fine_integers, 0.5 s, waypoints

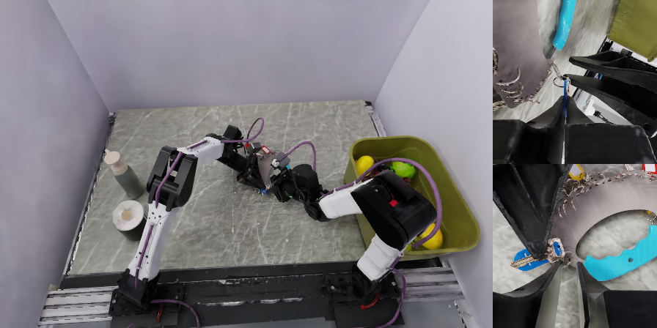R 334 -90 40, 67 55 -50, 63 -77 1, 17. L 339 -50 46, -32 -82 -47, -2 -49 87, 4. Camera -141 19 881, 57 -2 -82, -6 -100 -2
33415,-8951,4044,-23191,-8320,-13452,1748,33894,-5039,4590,20649,-2238,-3265,391

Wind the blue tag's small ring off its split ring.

32794,-9131,3049,-23440,-8281,-12955,1774,33957,-5463,5163,20452,-2550,-3130,0
